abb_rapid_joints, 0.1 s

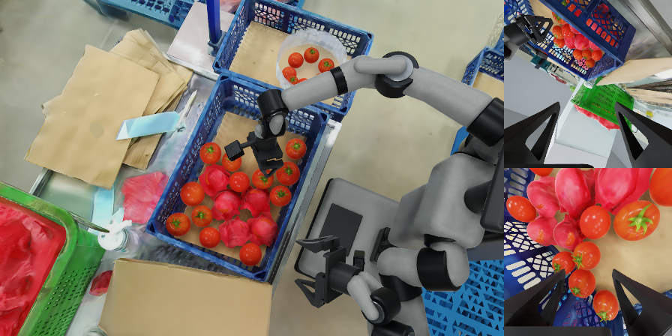R joints -81 11 -71 -62 91 71 -16, 457 41 336, -12 37 -92, 64 -68 -35, 77. L joints 47 68 126 -141 26 -38 -87, 279 266 552, 78 1 -63, -35 83 -43, 89. Camera 366 327 1448, 10 -23 -97, -92 -40 0
T_ROB_R: MoveAbsJ [-81.5,10.9,-71.5,-61.9,90.8,70.9,-16.3], vmax, fine, tool0;
T_ROB_R: g_MoveTo 76.6;
T_ROB_L: MoveAbsJ [46.8,68.2,126.3,-141.0,26.3,-38.0,-86.5], vmax, fine, tool0;
T_ROB_L: g_MoveTo 89.0;

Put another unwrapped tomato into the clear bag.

T_ROB_R: MoveAbsJ [-80.7,9.3,-71.6,-60.4,90.2,71.2,-16.6], vmax, fine, tool0;
T_ROB_R: g_MoveTo 77.6;
